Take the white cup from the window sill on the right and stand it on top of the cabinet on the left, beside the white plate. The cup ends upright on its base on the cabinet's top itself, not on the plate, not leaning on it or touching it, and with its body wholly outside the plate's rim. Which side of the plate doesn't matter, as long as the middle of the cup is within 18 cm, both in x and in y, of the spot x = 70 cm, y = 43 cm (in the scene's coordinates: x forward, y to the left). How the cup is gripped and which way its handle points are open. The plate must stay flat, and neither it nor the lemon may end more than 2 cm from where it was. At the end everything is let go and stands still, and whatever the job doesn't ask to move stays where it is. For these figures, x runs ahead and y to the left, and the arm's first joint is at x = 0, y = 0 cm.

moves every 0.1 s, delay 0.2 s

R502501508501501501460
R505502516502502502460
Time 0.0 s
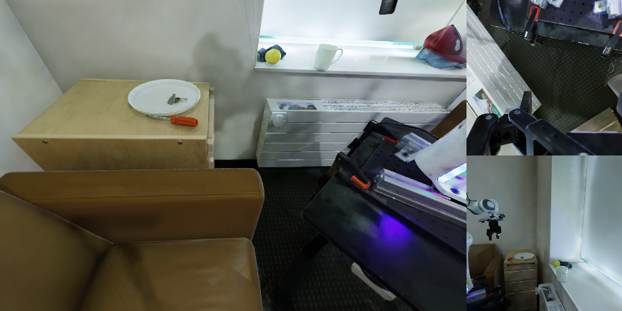C546 R577507361532594505445523420085e655414296

R511505534504504504462
R517507550506506506472
R523511568508509509482
R528512578510510510492
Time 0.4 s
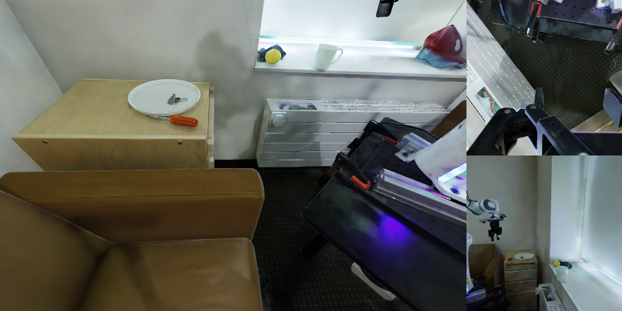C546 R578508367530595507442524422053e654414296

R531514584510510511500
R531515586511510511500
R530517587510510511500
R529518588510510510500
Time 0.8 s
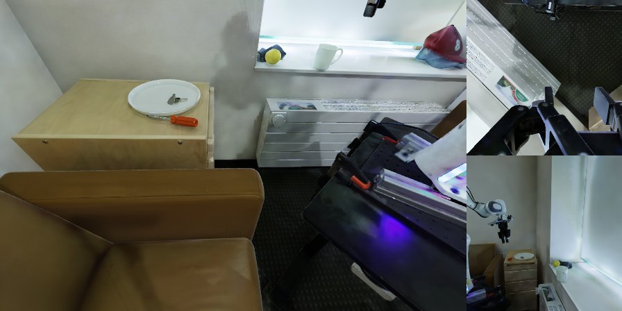C546 R586511391519597514430524432045e651413297

R528520588510510510500
R527522589510510509500
R526523590509510509500
R525522593509510509500
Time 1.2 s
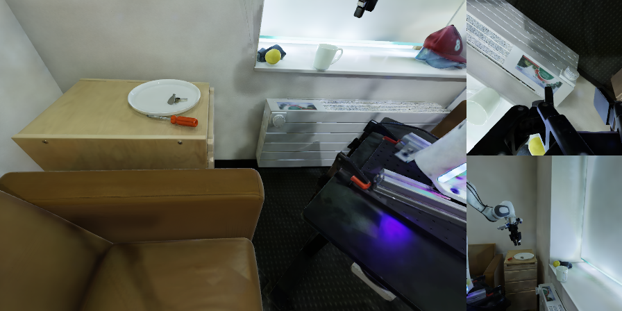C546 R594516415509597524420522444045e645411304

R525524595510511509500
R525526597510510509500
R525530597510510508500
R524533597510510509500
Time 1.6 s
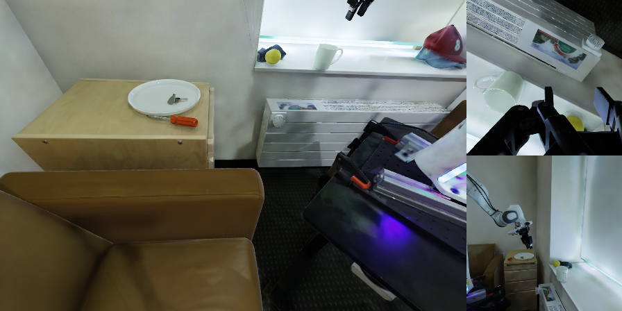C546 R601522439501594534412517456045e638408321

R520535591509510508500
R518536587508509508500
R514535575508508506500
R510534566507507505500
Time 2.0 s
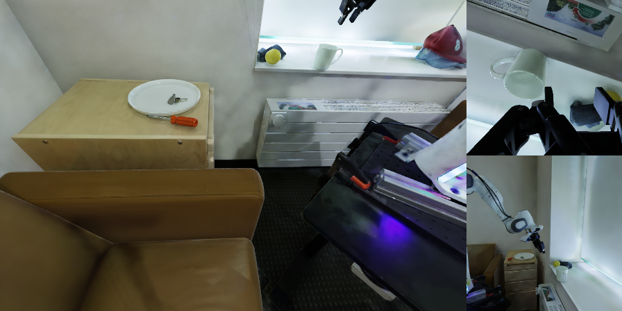C546 R609532466495590544406510469045e630412344

R505530552506505504500
R502526542505504504500
R501518531504502503500
R501512523503501502500
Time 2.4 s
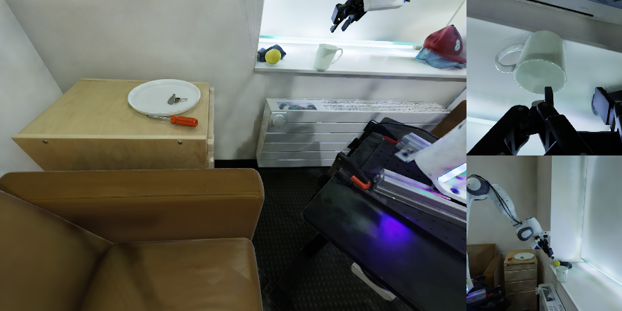C546 R610541478494587549403507475045e626417359

R501506516
R501502512
R501499510
R501499509
